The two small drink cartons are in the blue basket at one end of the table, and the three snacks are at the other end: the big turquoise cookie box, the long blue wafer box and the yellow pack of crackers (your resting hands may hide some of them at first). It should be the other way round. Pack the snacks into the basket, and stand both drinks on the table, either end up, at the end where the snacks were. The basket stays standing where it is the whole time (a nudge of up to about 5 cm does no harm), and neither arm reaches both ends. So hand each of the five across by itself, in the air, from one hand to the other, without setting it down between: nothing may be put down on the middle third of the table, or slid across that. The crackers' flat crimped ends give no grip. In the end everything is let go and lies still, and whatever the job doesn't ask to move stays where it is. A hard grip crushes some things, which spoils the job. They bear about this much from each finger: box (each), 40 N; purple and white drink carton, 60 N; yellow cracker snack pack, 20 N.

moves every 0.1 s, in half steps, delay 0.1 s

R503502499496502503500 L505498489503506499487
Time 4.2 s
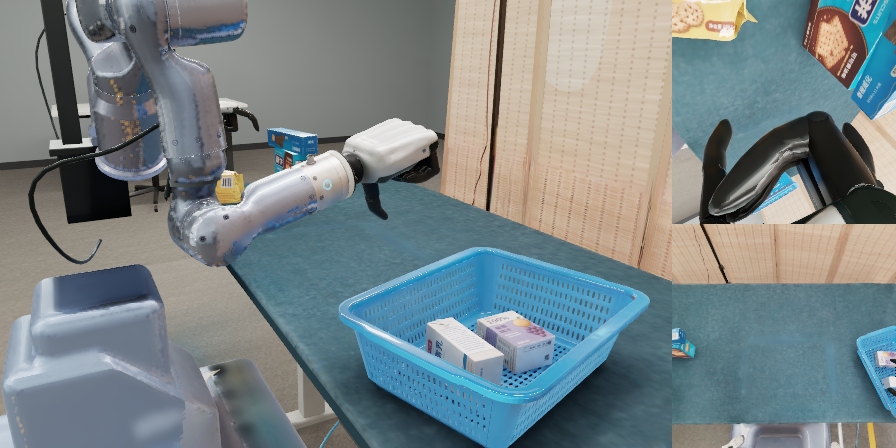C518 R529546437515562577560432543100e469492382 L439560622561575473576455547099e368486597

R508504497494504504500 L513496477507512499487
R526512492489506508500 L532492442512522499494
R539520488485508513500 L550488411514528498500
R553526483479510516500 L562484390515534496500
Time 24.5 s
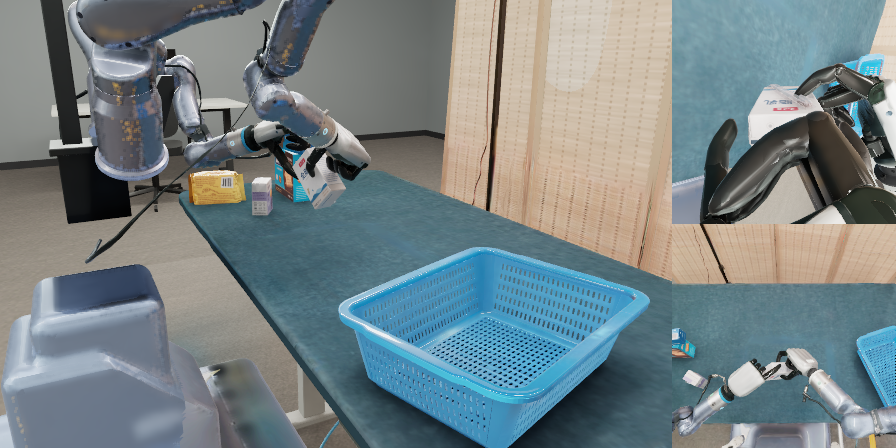C518 R497561524441552562574503568039e500479433 L491557532547570447549429450092e410515593

L504504497499500502460
L500502500500498500460
L500502500500498500460
L500502500499500502460
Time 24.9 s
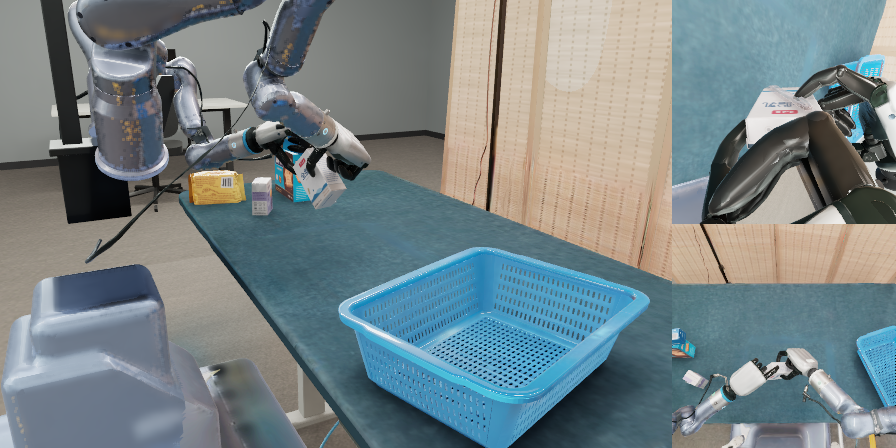C518 R497561524441552562574503567039e500479433 L492557532548570447549429450061e410516592

L500502500499500502460
hold
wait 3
R500500500500500500537
R500498500500500500537
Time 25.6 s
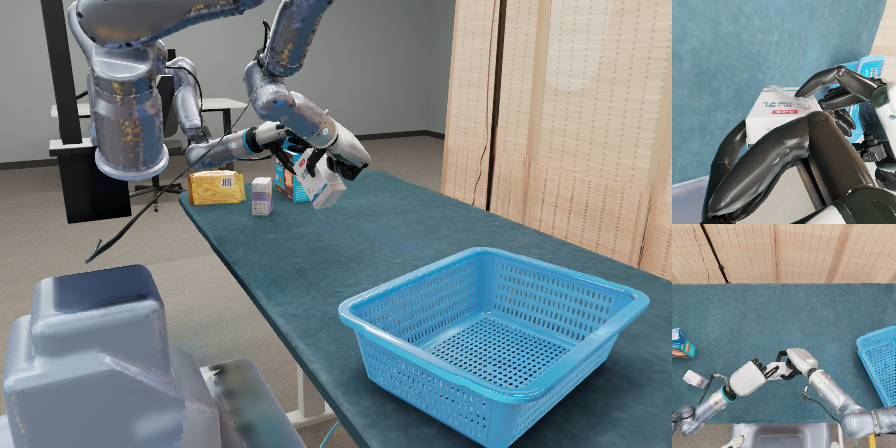C518 R497561524441552562574503567039e500479433 L492558531547570447550429451061e410516592

R500498500500500500527
R499502497499500502508 L500496500
R499504497 L500496500
R502502496
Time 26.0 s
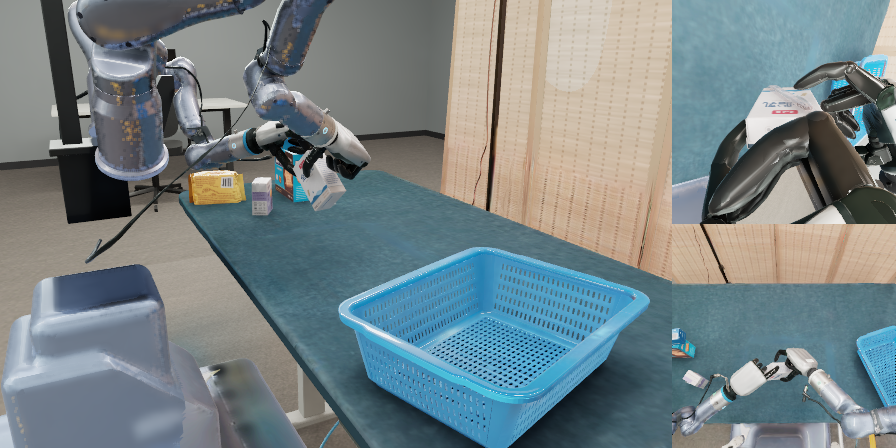C518 R497560524441551562573503568063e500478433 L492558531547571447550429450061e410516592

R504502497
R508496493 L489490510
R513492486500504504500 L478482523502500501490
R518488482498512513500 L453494553509496509490
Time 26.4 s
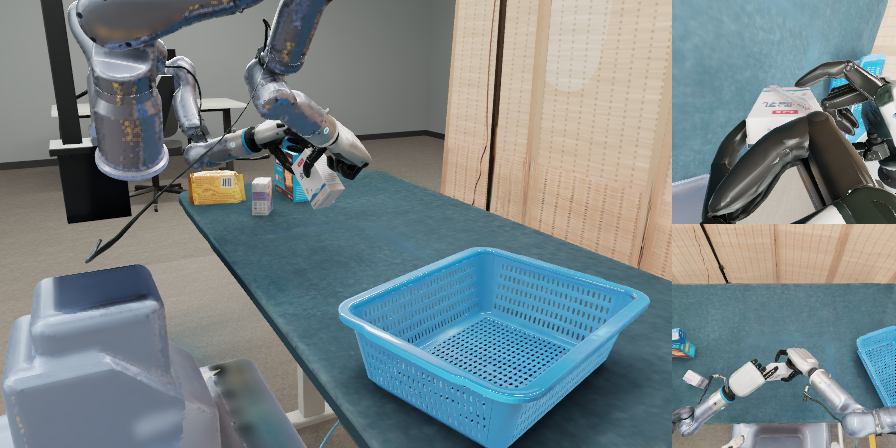C518 R498560523441551562574504567063e500477432 L491557533547570447550429451061e409514593

R517486479498518519500 L430510573516494517490
R517486479498526528500 L415532584524492525490
R516488481498530532500 L413544585526490528490
R511494481497532534532 L410546590526490530490
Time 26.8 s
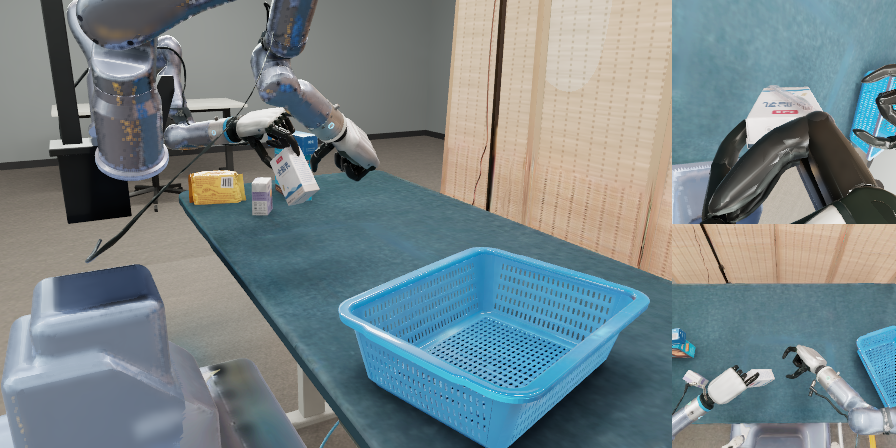C518 R502558519444542571582517555063e498471430 L477560547540582458561442445061e399502600

R510500480497532534532 L408542594524492529490
R502508481497532534516 L409530598523492526490
R499514484497532534505 L408522600524492525490
R495510487497532534500 L410512603523492522490
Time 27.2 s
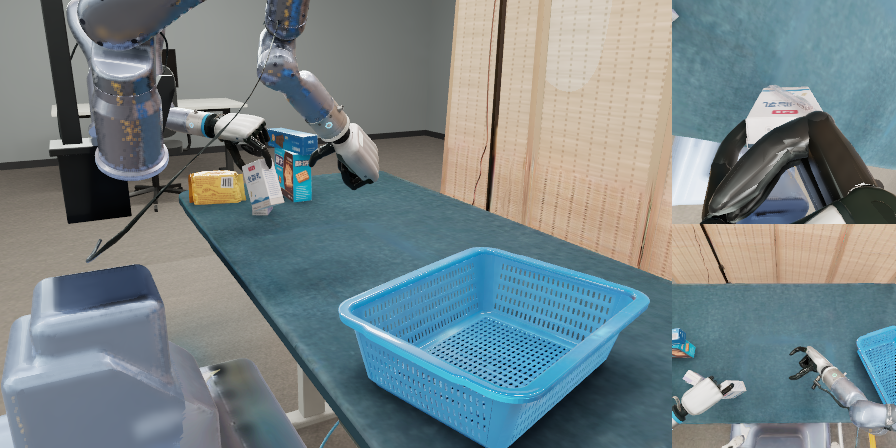C518 R504558515453531583586539534092e496465431 L458567566524594475574465442061e390488602

R498504490497532534500 L410510605523492522490
R501500494497528530500 L413518602523492522490
R500500496496526527500 L418526596522492524490
R501498498499520521500 L439536571519494520490
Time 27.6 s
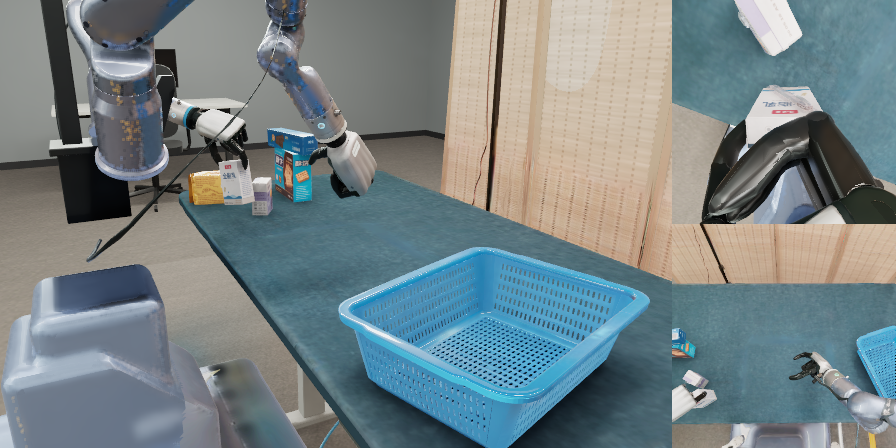C518 R503560513466524591580558514092e494460434 L441571587510599490581486443061e385478601

R500498500499516515500 L460546547515496516490
R500500500499512511500 L480544524508496511490
R499498502501506507500 L489536513505498504490
L496528505
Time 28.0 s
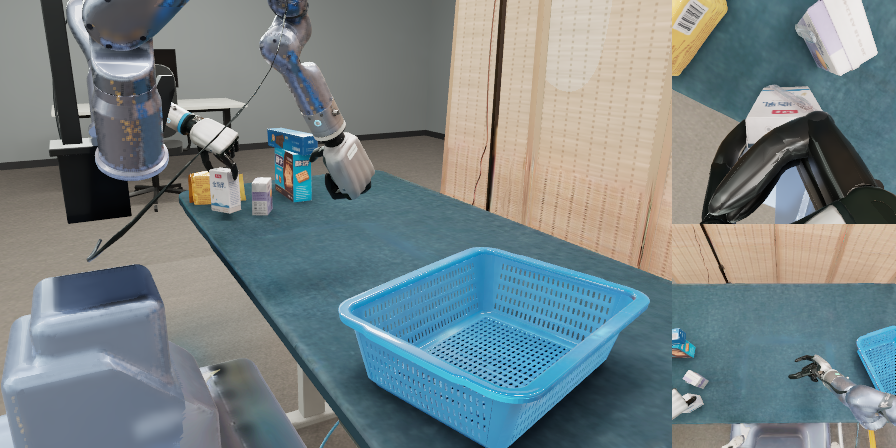C518 R503560512473521594574567506092e493457437 L434578595501600499583499444061e384478601

L497524505502498501490
L501512503
L498506504
L498502504
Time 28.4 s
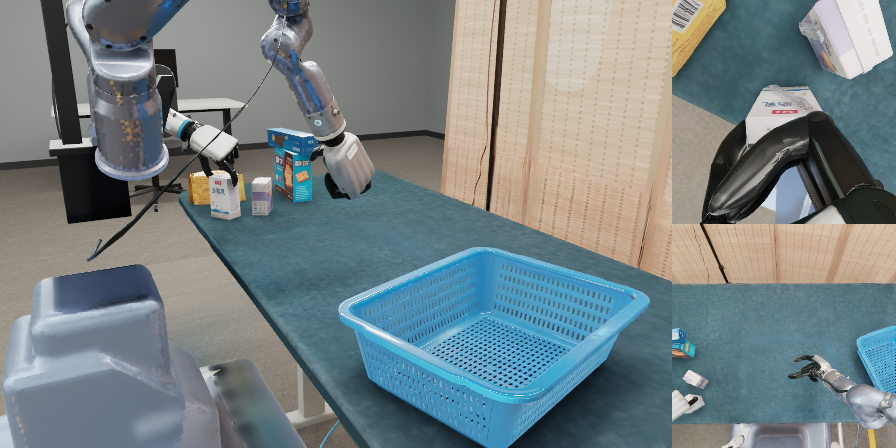C518 R503559513473521594574567506092e493457437 L433582595501600500583499445061e383481602

L498502504
L498502504
L498502504
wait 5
L499502502501500503536
L499502502501500503536
L497502501500502500527
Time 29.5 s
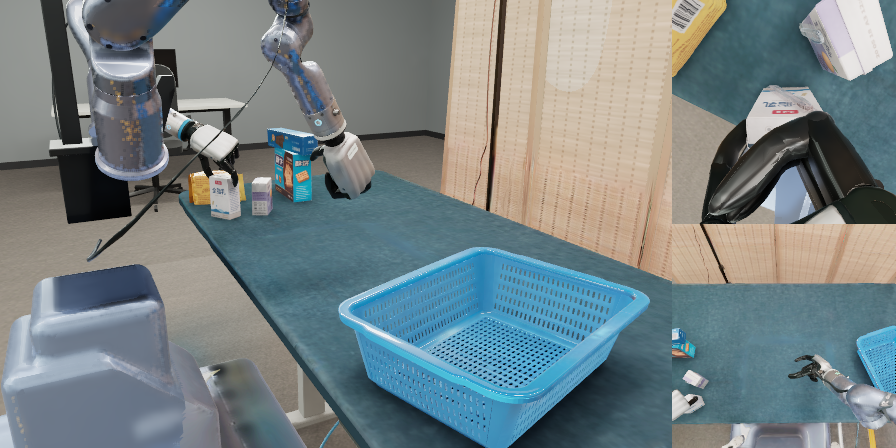C518 R503559513474521594574567506092e492457437 L433582596500600500584500445072e383481602

L502498496498502499507
L501500494
L500500496
hold
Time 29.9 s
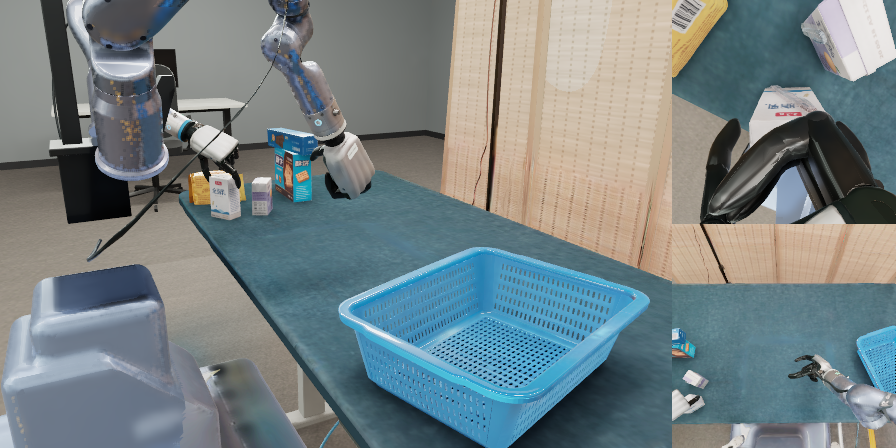C518 R503559513474521594574567506092e492457437 L433582596500600500583500445086e383481602

L501484503500494500500
L502468505499488497500
L505462518497468496500
L509464528493450497500
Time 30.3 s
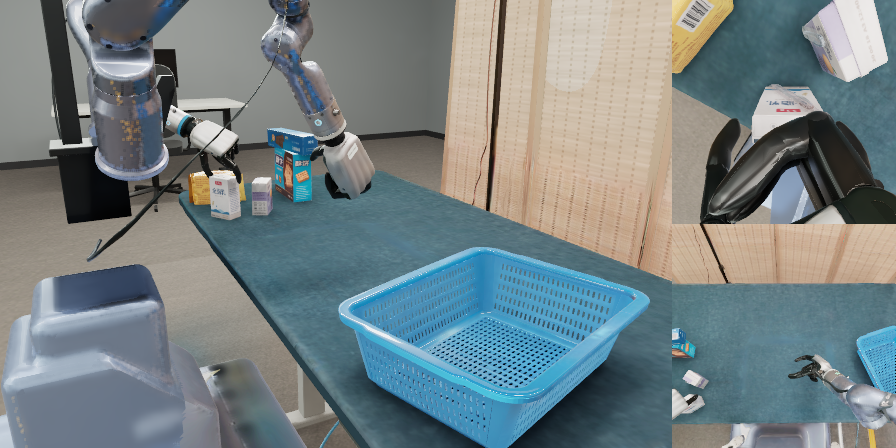C518 R503559513474521594574567506092e492457437 L433578596501600499587499451086e382478601

L512474544491438496500
L515486556492434494500
L514498564491432496506
L515504570489434495506
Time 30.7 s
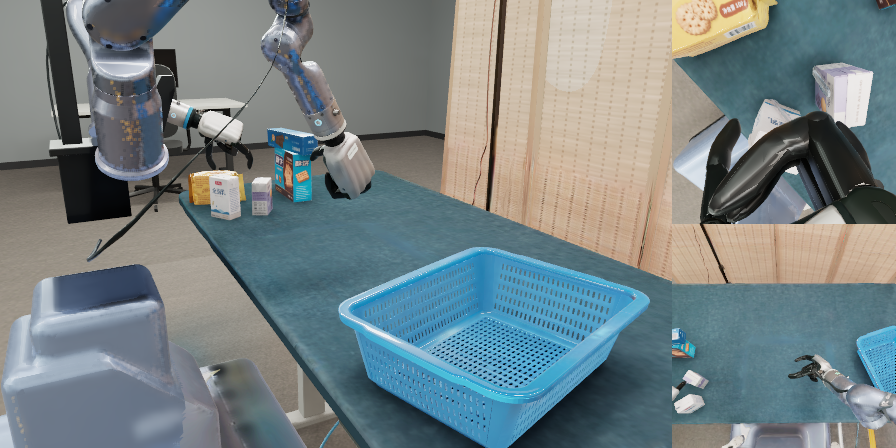C518 R503559513474521594574567506092e492457437 L436574606506600496599494492087e378475600

L509508564489434495505
L501508558490434493500
L490508544488432492500
L480506537490432493500
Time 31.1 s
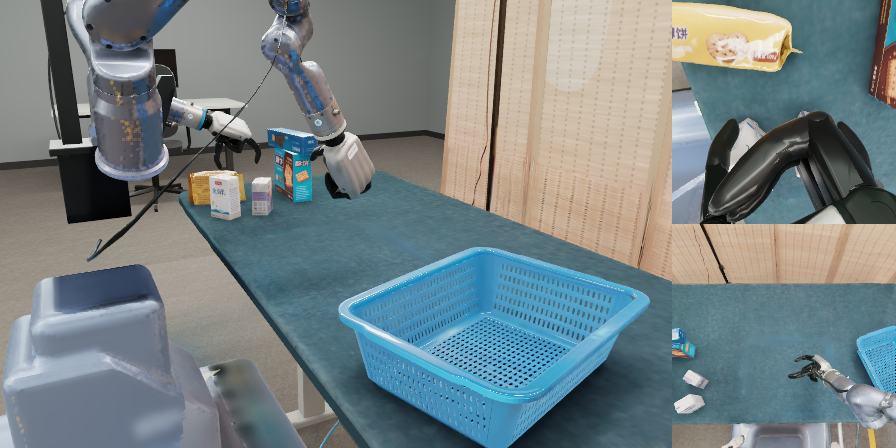C518 R503559513474521594574567506092e492457437 L437575620511599495592492538089e378480600

L473504525490434493500
L465502517490434493500
L457500511490432493500
L454498507492432494500
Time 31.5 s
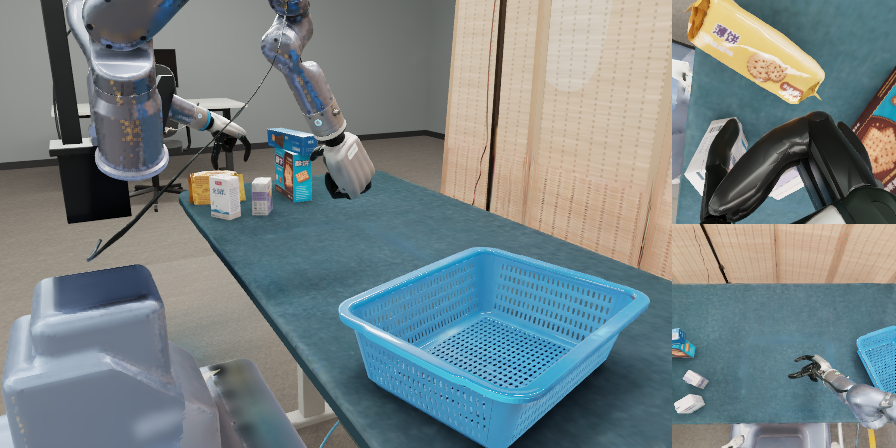C518 R503559513474521594574567506092e492457437 L430575625518598496563492577089e380489601

L454500503492434494500
L455500501492434494500
L458502500492436494500
L462504500492436494500
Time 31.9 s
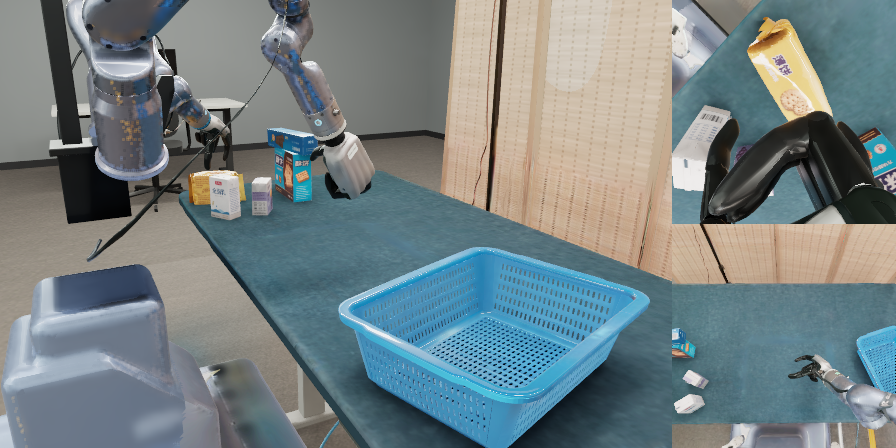C518 R503559513474521594574567506093e492457437 L420575626523597500520495598089e385498601

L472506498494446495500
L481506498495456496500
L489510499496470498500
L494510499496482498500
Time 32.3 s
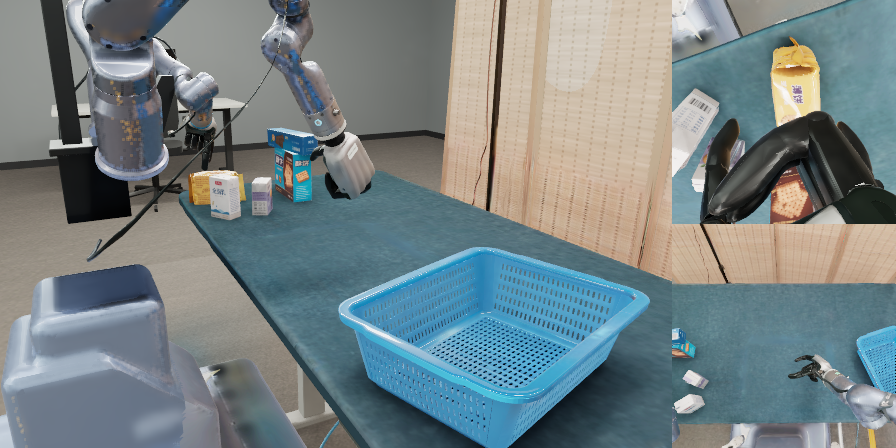C518 R503559513474521594574567506093e492457437 L415576627525597505485499599089e389504600

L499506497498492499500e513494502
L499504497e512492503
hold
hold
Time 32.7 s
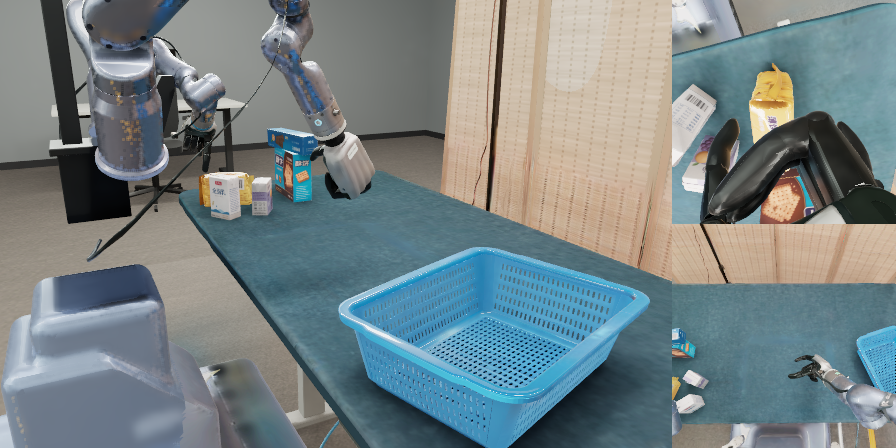C518 R503559513474521594574567506093e492457437 L414578626525597506479500598089e392504600

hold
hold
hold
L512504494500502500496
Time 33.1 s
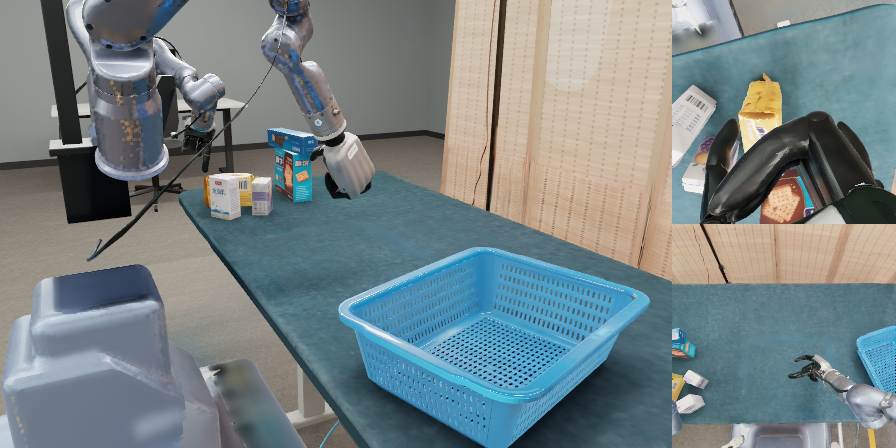C518 R503559513474521594574567506093e492457437 L414578626525597506479500598089e392504600

L523510489500506500500
L548522474500510500500
L566528465500510500500
L548538474498508499500e553520488
